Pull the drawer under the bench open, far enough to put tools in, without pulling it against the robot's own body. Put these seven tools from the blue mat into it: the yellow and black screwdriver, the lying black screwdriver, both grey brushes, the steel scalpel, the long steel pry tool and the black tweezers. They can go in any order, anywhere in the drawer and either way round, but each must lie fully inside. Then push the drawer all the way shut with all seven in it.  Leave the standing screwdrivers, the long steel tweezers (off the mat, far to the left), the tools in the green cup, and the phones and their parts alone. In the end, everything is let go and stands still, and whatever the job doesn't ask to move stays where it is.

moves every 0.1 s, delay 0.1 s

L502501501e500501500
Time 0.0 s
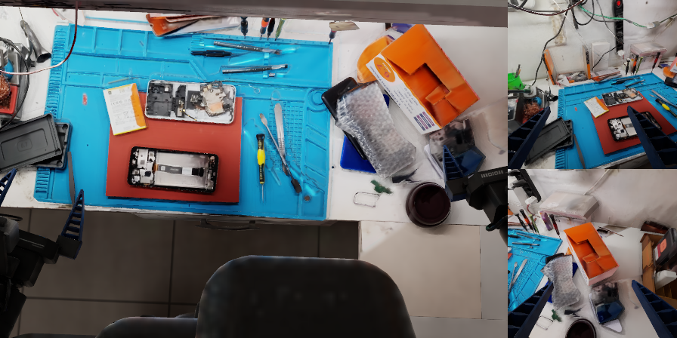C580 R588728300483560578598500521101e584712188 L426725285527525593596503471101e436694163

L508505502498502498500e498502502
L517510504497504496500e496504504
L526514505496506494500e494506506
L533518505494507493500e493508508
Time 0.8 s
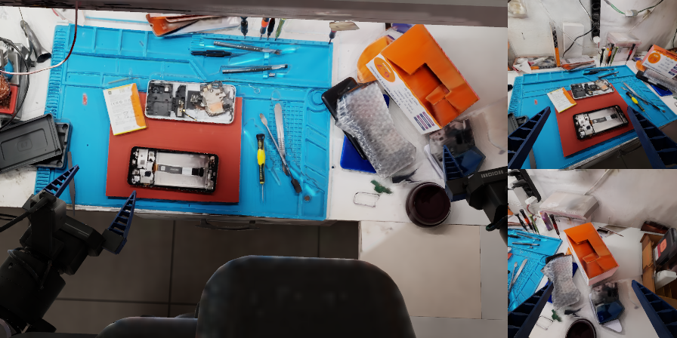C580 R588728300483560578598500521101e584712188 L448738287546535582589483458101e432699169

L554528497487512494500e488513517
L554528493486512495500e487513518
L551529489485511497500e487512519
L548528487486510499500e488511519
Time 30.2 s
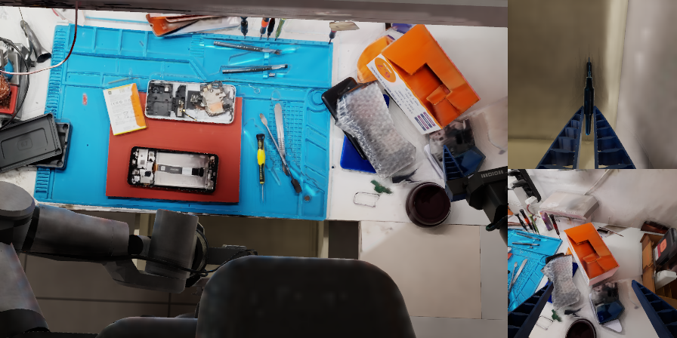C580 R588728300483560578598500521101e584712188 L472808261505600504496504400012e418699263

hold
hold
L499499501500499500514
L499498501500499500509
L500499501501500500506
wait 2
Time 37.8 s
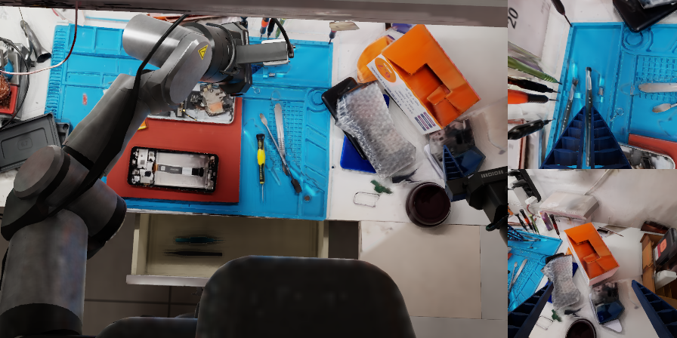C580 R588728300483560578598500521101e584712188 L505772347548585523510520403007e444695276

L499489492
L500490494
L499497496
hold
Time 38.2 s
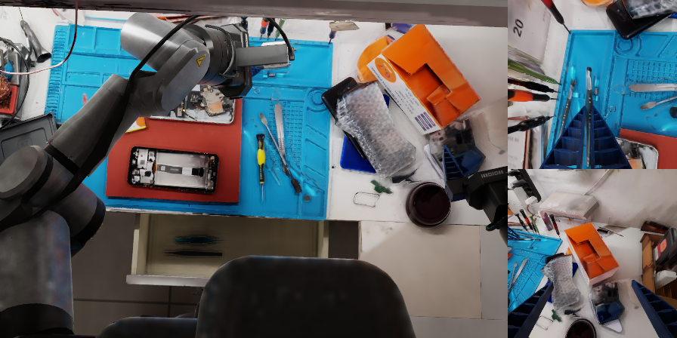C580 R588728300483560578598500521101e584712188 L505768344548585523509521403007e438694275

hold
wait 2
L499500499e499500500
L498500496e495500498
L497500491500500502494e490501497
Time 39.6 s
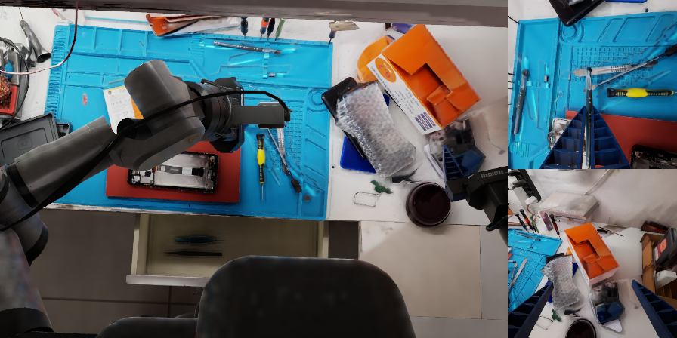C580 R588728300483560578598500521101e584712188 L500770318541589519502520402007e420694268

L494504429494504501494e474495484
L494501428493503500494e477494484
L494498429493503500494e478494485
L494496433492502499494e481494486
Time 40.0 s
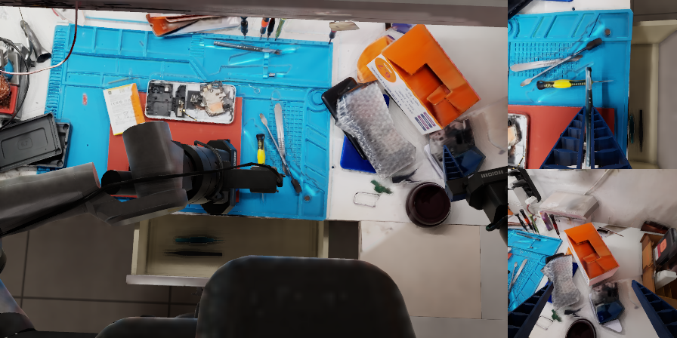C580 R588728300483560578598500521101e584712188 L496771289541591509498511401007e409692262

L495493440492501499494e484494487
L495493451494501499494e487495489
L497493463496501499494e491496492
L498496478497500499494e494497496
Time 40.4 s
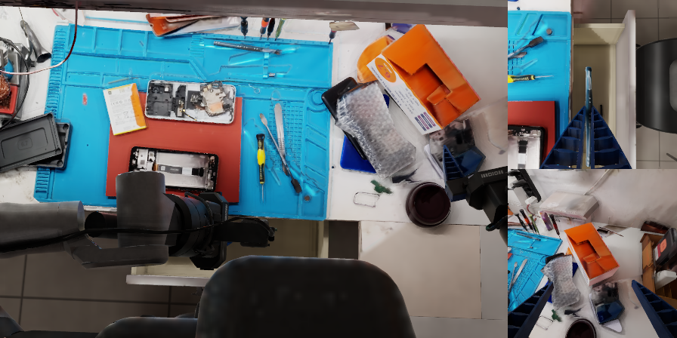C580 R588728300483560578598500521101e584712188 L493769266542591500497501400007e403690258

L500498491e498499499
hold
hold
hold
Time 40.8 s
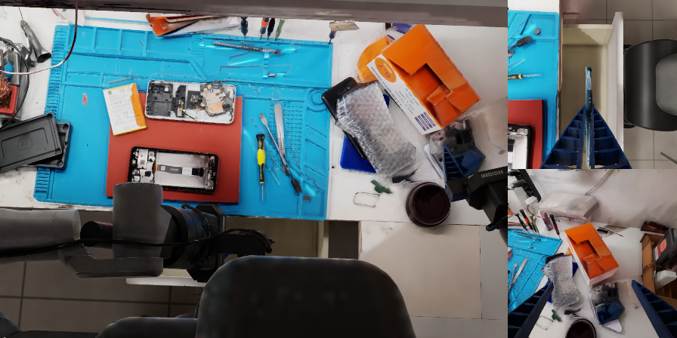C580 R588728300483560578598500521101e584712188 L493768262542591498497499400007e402690257

hold
L499509500500499501494e503502502
L493533500499498505494e509508504
L483560499499497510494e517514507
L473575496501498514494e522517509
L466576493503502515494e524517509
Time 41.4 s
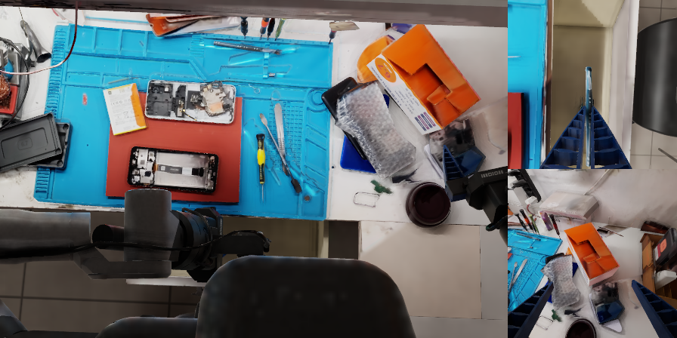C580 R588728300483560578598500521101e584712188 L488785262533594500501499400007e406693258

L466563494504504513494e521513508
L475539497504504509494e514508505
L490515500502503504494e506503502
L500503501
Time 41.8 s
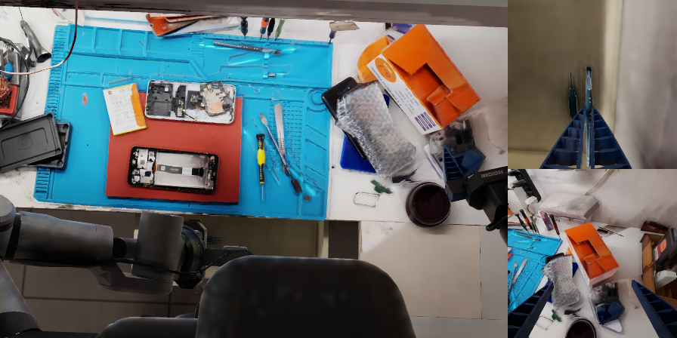C580 R588728300483560578598500521101e584712188 L476806260518598504497505400007e413698260

L501500502
L501500502
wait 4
L500499501500500500514
L500498500500500500509
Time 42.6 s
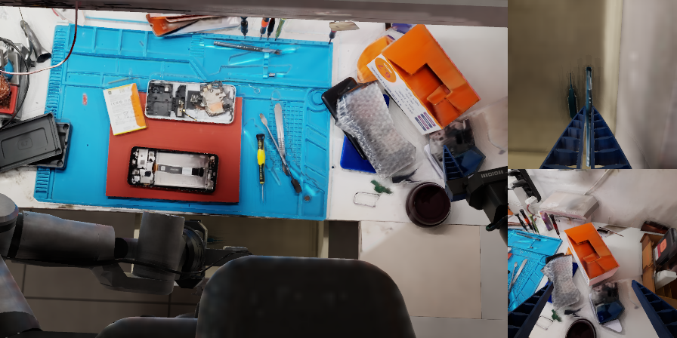C580 R588728300483560578598500521101e584712188 L476807261518598504496505400008e414698261

L500498500500500500506
hold
hold
hold
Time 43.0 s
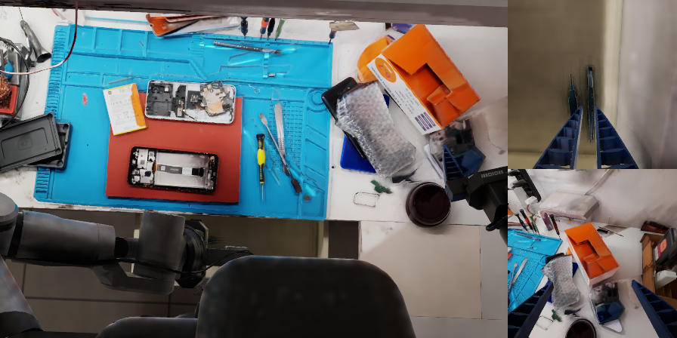C580 R588728300483560578598500521101e584712188 L477807261518598504496505400016e414698261

hold
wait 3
L502493501499499498500e496497499
L509476502498498494500e488490499
L518456504497498489500e479481498
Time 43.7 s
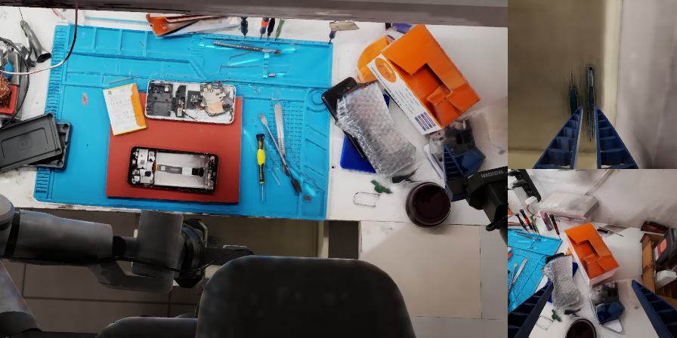C580 R588728300483560578598500521101e584712188 L477804261520598503497503400016e412696261

L523440506497499486500e474475496
L522433508498500486500e474472495
L517440505500501488500e478475494
L511461502501502492500e486483495
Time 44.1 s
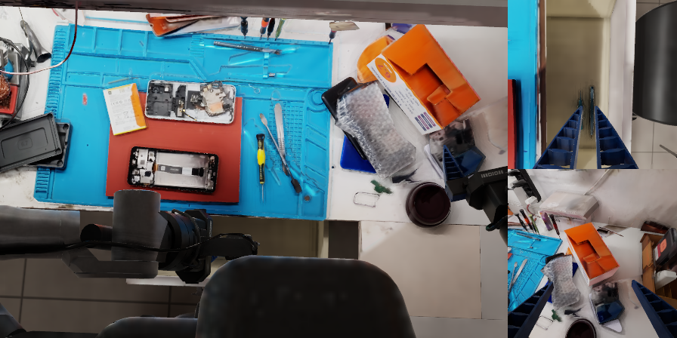C580 R588728300483560578598500521101e584712188 L486780262537593498498499400016e403687260

L504484500500501497500e494493498
L501497500
hold
hold
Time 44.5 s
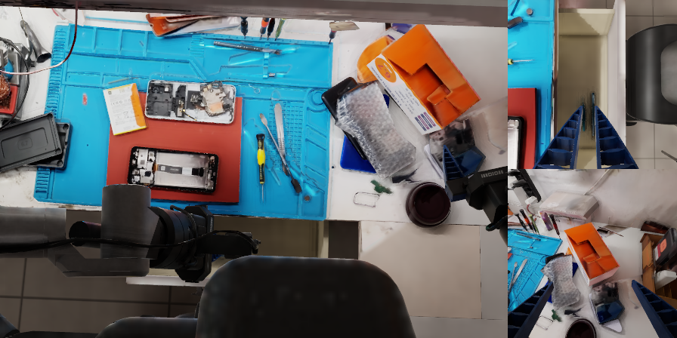C580 R588728300483560578598500521101e584712188 L487773262542591498497499400016e400684259

hold
L501501505501500500500e501501500
L503502520505501500500e504503502
L507503540509502500500e508507505
L510502559512502500500e513510508
L513499574514502500500e517512511
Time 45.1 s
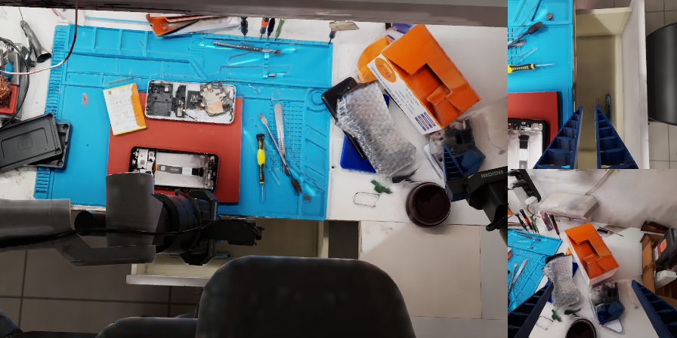C580 R588728300483560578598500521101e584712188 L490774274542591505494509401016e402685260

L513495585516501500500e521513512
L512490592517500500500e524514513
L509485592516499501500e527515513
L505483589513498501500e530515513
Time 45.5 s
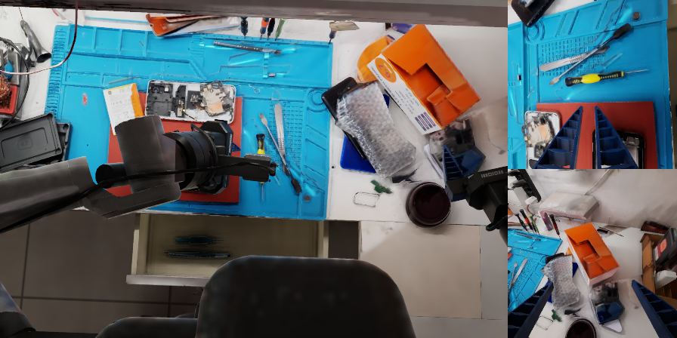C580 R588728300483560578598500521101e584712188 L495771309542587525491532406016e411691265

L501483582510497500500e531513512
L497487572508495500500e531512511
L495492559505495499500e531511509
L494498546502497499500e530510507
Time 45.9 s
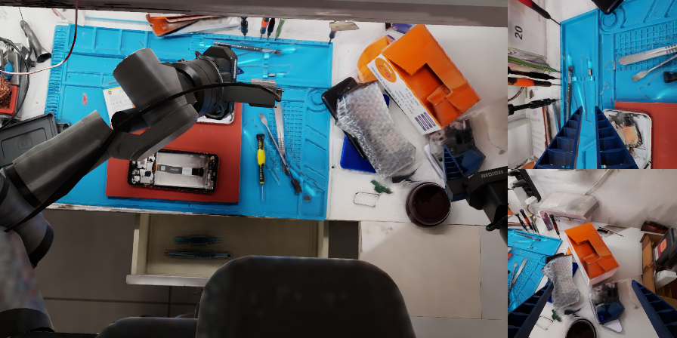C580 R588728300483560578598500521101e584712188 L496765341540583539494545411016e423696269

L494505533499497498500e529508506
L497510521497497497500e526506505
L498513511496498498500e523505503
L501513504496499498500e519504502
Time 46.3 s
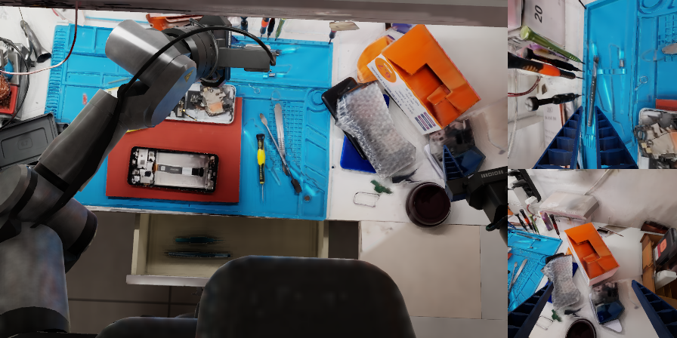C580 R588728300483560578598500521101e584712188 L494768354541582539497544410016e434699271

L502511500496499498500e514502501
L502508499497499498500e509501501
L502503500e504500500
hold
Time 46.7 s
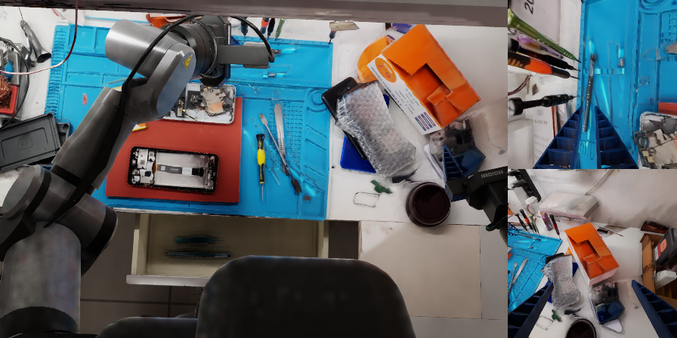C580 R588728300483560578598500521101e584712188 L495771354542583536499540408016e440700271

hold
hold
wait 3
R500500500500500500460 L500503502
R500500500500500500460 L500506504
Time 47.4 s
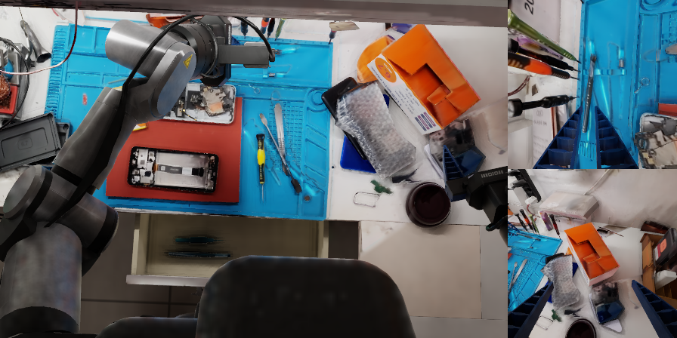C580 R588728300483560578598500521094e584712188 L495772355542583536499540408016e440700271

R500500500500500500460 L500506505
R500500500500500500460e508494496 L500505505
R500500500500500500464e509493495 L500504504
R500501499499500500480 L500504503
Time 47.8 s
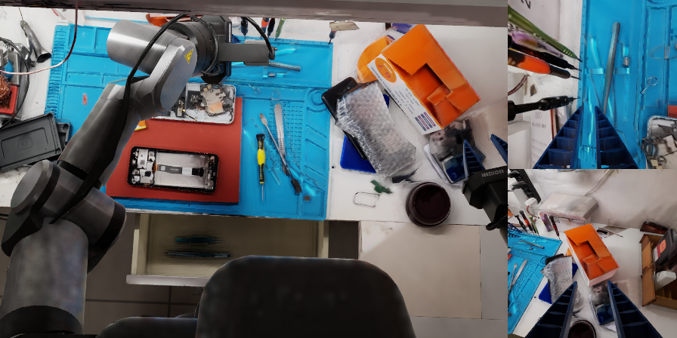C580 R588728301483560579598500521032e585711188 L495774356542583536499540408016e443699272

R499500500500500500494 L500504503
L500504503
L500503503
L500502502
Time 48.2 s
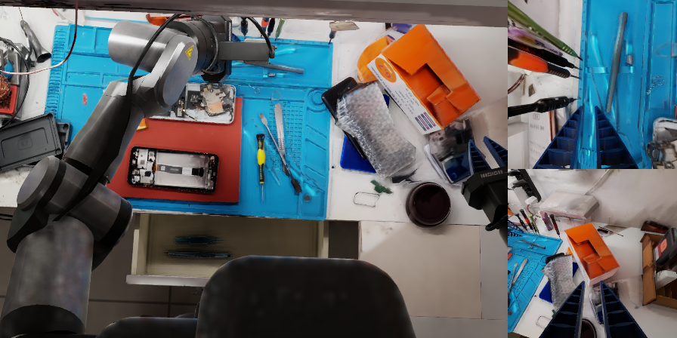C580 R587728300483560578598500521019e586710187 L495776358542583536499540408016e445698274

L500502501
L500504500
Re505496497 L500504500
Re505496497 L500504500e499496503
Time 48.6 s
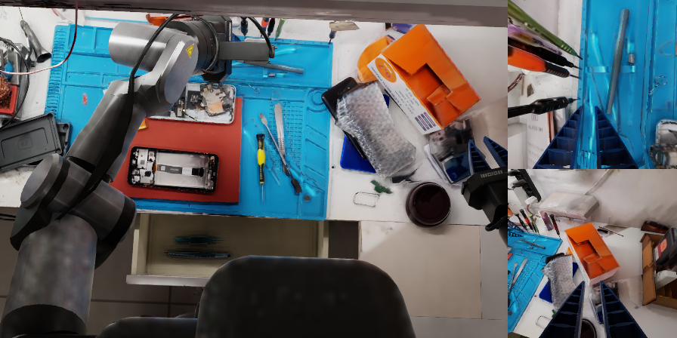C580 R587728300483560578598500521019e586710187 L495777358542583536499540408016e446697274

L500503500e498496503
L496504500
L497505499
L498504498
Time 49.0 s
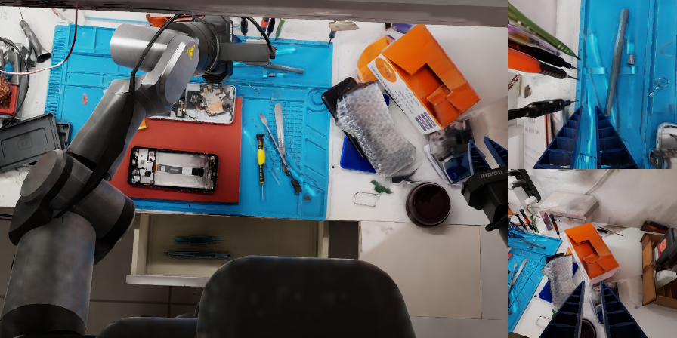C580 R587728300483560578598500521019e587709186 L495778358543583536500540408016e446696275

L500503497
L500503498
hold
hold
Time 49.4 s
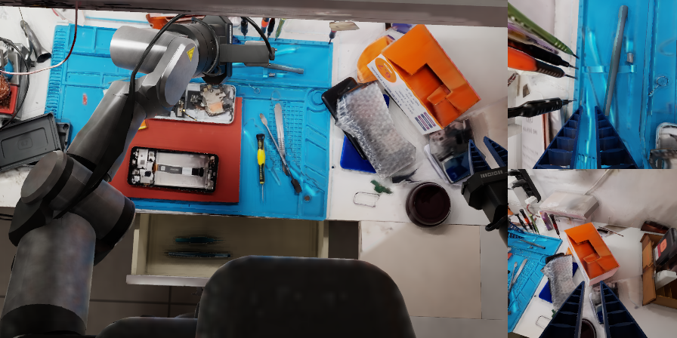C580 R587728300483560578598500521019e587709186 L495779358543583536500540408016e446697275

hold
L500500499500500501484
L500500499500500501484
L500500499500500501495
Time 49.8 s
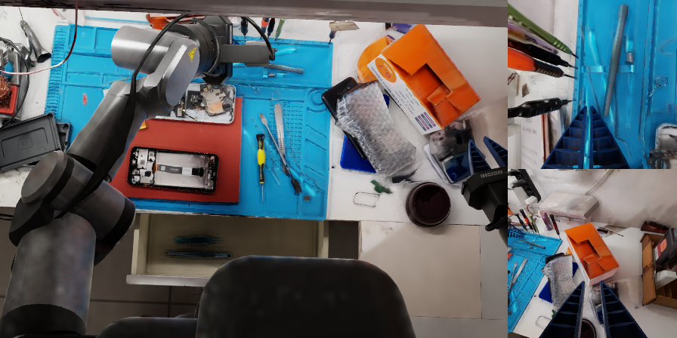C580 R587728300483560578598500521019e587709186 L495779358542583536500540408002e446697274

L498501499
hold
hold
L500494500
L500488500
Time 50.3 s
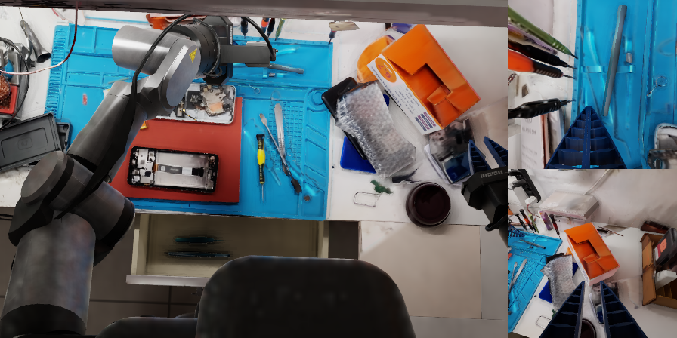C580 R587728300483560578598500521019e587709186 L495779357542583536500540408000e446697274

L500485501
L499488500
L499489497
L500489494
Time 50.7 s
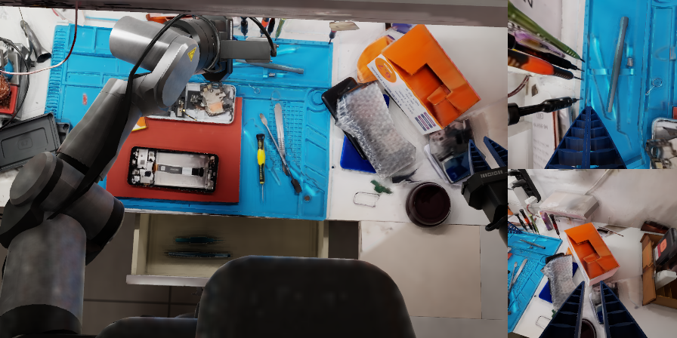C580 R587728300483560578598500521019e587709186 L495773357542583536500540408000e442697274

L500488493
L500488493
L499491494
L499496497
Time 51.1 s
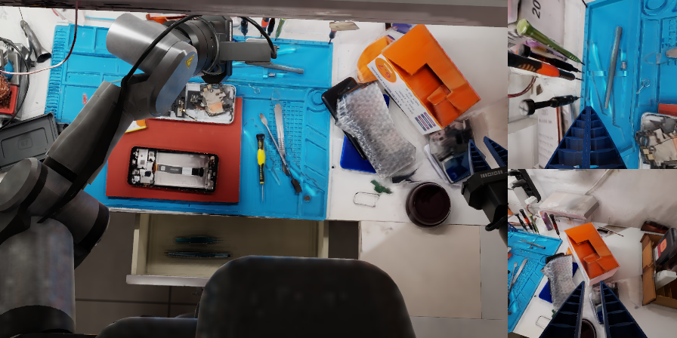C580 R587728300483560578598500521019e587709186 L495768354542583536500540408000e438698273

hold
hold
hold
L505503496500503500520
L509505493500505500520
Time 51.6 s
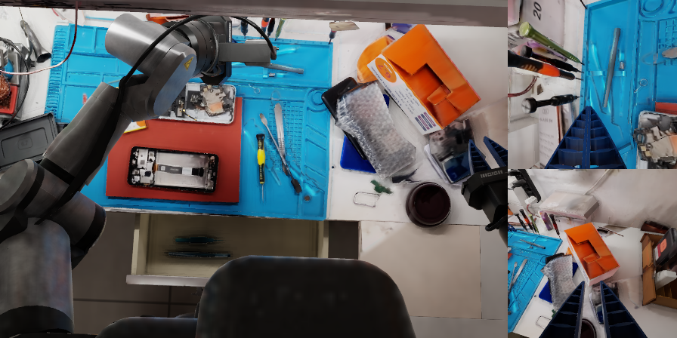C580 R587728300483560578598500521019e587709186 L495768354542583536499540408003e437698272

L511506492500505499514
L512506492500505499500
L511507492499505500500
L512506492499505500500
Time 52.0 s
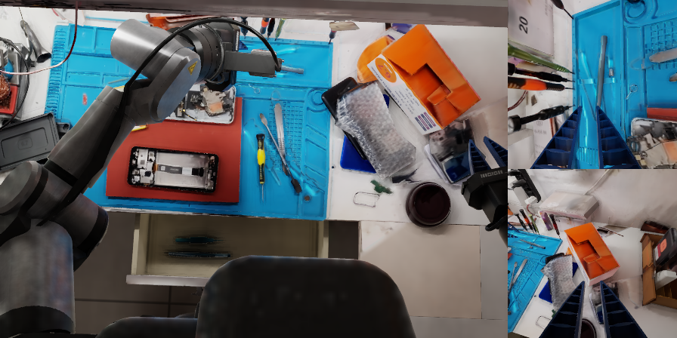C580 R587728300483560578598500521019e587709186 L499770350544583533491540409019e438699272

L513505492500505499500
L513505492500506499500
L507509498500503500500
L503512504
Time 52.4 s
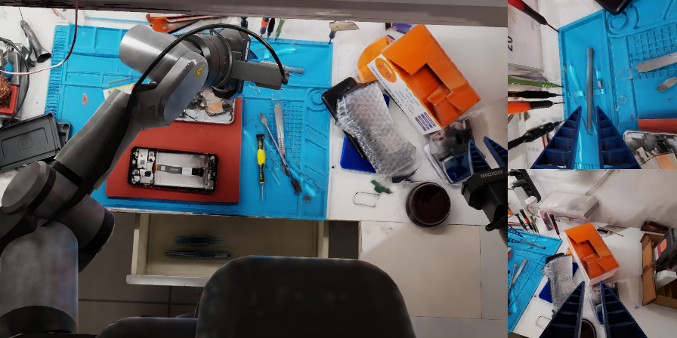C580 R587728300483560578598500521019e587709186 L503773347547583529485540410019e440700272

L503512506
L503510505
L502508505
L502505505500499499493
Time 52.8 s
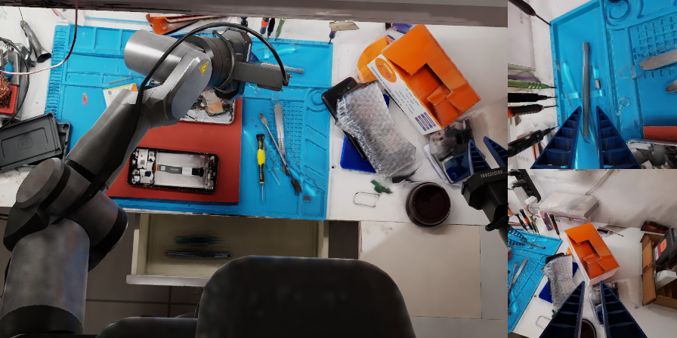C580 R587728300483560578598500521019e587709186 L503778349547584529484540410019e444699272

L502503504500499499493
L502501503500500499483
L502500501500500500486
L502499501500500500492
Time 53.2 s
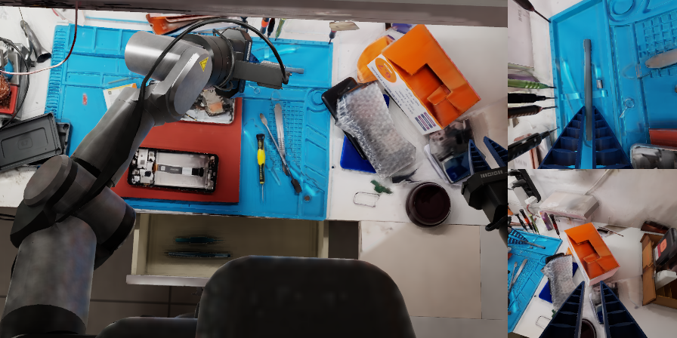C580 R587728300483560578598500521019e587709186 L503780350547583529484540410009e447698273

L502499500500500500492
L502499500500500499492
L502493500
L501488500
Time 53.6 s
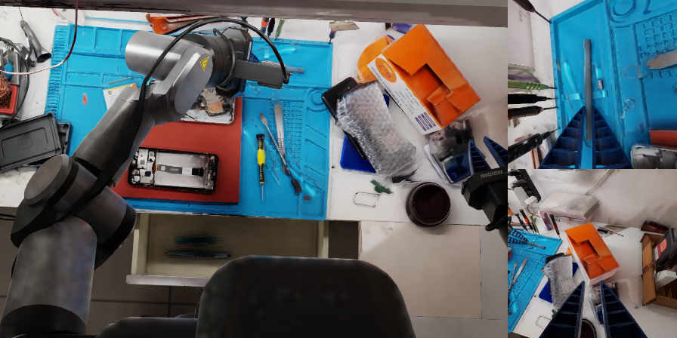C580 R587728300483560578598500521019e587709186 L504779350547583529484540410009e446698273

L499485501
L498488500e489494503
L499489497e486495502
L499487496
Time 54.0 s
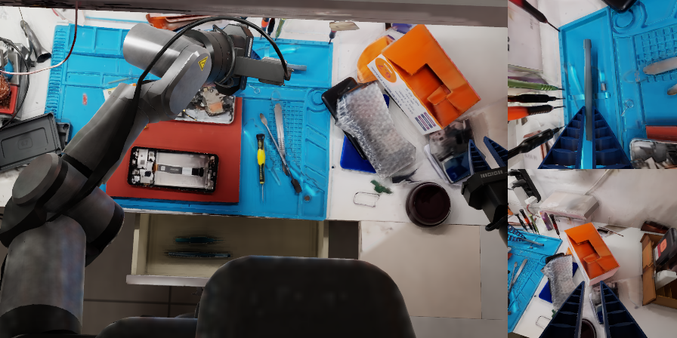C580 R587728300483560578598500521019e587709186 L504775349548583528485539409009e443698274

L500487493
L499489492
L499491494
L499496497
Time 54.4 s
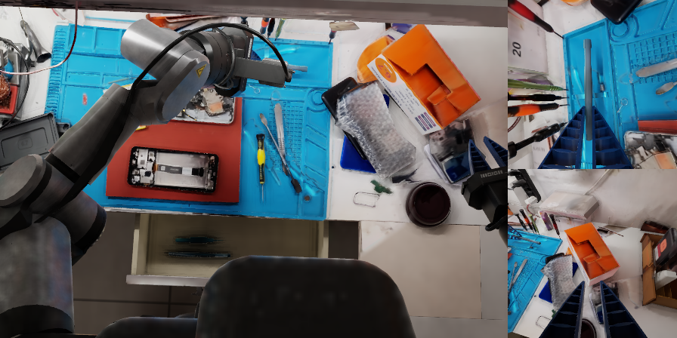C580 R587728300483560578598500521019e587709186 L504769347548583529485540410009e437697273

hold
hold
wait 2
L499499500e499499500
L498498498500500501492e495499499
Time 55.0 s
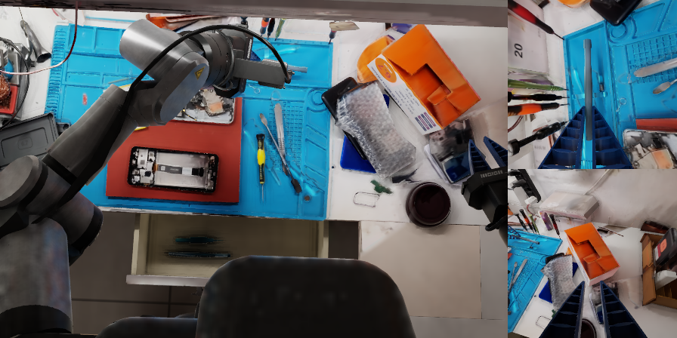C580 R587728300483560578598500521019e587709186 L504768346548583529485540410009e436697273

L496496494501500501492e489498498
L494495489501500502492e482497496
L492497482e477496495
L492498474500502502492e474495493
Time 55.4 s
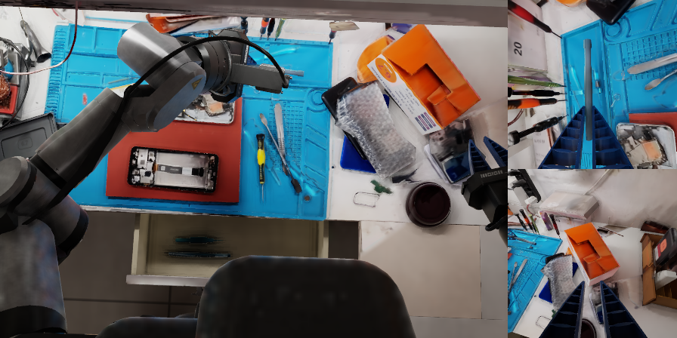C580 R587728300483560578598500521019e587709186 L502766343546584530485540410009e431696272

L491501465499502502492e471493491
L491504455497502502492e469491490
L490507444495503502492e469490488
L489509435493502502492e468488486
